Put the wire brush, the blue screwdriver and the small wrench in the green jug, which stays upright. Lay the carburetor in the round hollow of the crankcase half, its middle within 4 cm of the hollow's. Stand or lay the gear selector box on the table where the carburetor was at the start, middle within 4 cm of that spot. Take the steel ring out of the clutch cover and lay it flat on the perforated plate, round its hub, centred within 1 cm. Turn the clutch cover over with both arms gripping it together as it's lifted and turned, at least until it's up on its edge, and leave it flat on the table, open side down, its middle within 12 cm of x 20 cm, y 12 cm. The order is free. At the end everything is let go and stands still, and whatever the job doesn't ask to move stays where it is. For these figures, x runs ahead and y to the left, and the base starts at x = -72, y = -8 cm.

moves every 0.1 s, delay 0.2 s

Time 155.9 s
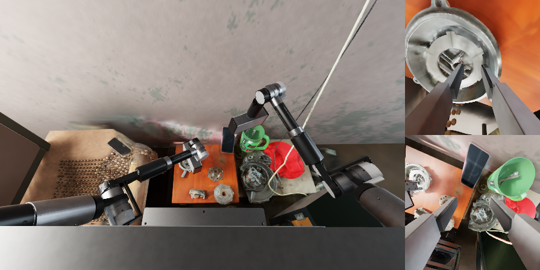C558 R546683366495599513592499539046e601632288 L481738347488599505541510409024e431631284 E500558

L500504500
L500503499
L500503499e497498506
L500500500
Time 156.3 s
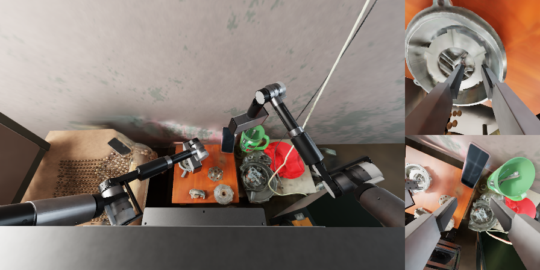C558 R546683366496599513592499539046e601632288 L481739348488599506541510409024e431630285 E500558

L500500500
L501502498
hold
hold
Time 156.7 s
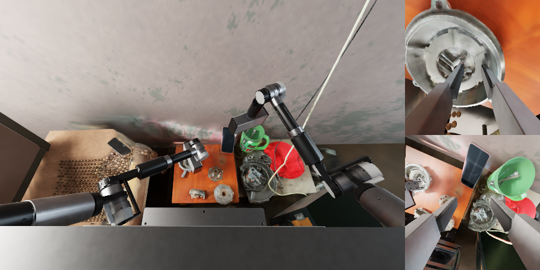C558 R546683366496599513592499539046e601632288 L482739347488599506541510409024e431630286 E500558

hold
L499501500
L498502501
L499502501500499500476
L500501500500499500476
hold
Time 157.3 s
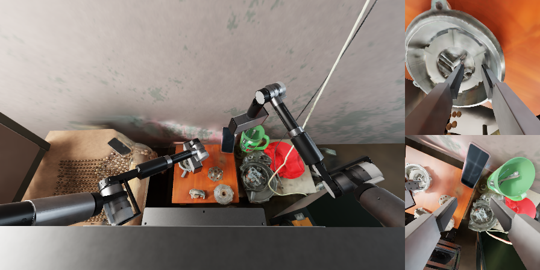C558 R546683366496599513592499539046e601632288 L482739348489599506541510409002e431629286 E500558

hold
hold
hold
L499491499
L499481500
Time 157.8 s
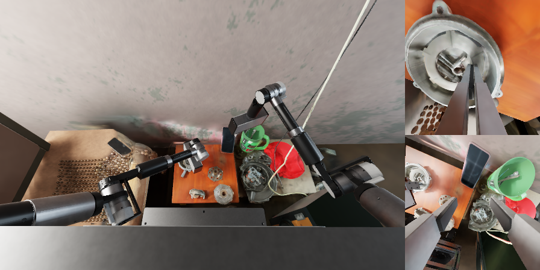C558 R546683366496599513592499539046e601632288 L482739348489599506541510409000e430630286 E500558

L500473500
L500467500
L500473500
L500481501
